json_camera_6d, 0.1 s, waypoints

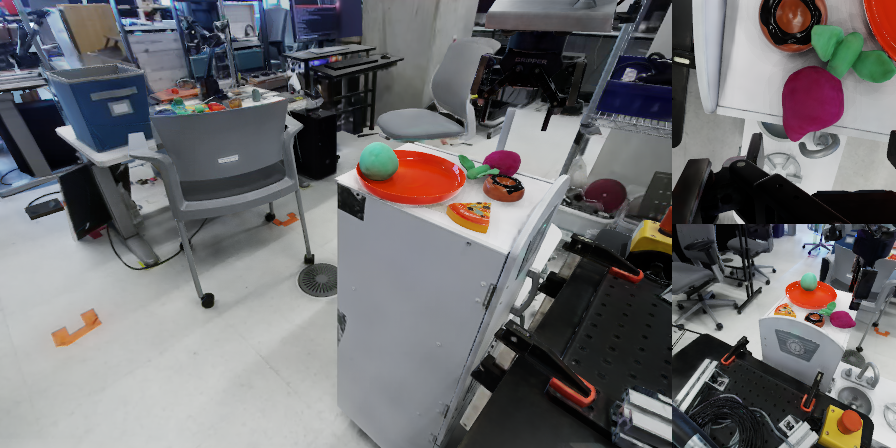R 296 -165 553, 1 82 57, -85 -29 44, 88. Camera 265, 0 -82 -57
{"arm": {"position": [0.296, -0.165, 0.553], "rotation": [-0.527, 0.488, -0.696, -0.850, -0.289, 0.441], "gripper": 0.088}}

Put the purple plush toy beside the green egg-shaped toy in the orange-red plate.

{"arm": {"position": [0.294, -0.164, 0.550], "rotation": [-0.546, 0.480, -0.687, -0.837, -0.312, 0.449], "gripper": 0.088}}
